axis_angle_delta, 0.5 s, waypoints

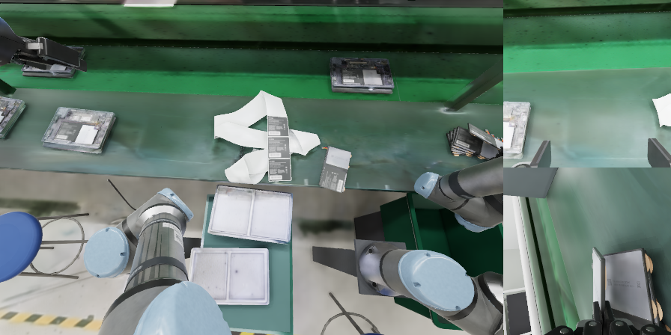R 401 -800 79, 69 -54 -49, -38 30 -87, 5. L 370 441 431, 48 0 -88, -2 -100 -1, 87. Camera 51 15 753, 33 6 -94, 7 -100 -4

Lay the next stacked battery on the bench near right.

right position: 0.0 -0.1 0.5; rotation: -0.24 -0.84 -0.49 0.2; gripper: 0.0
left gripper: 8.7
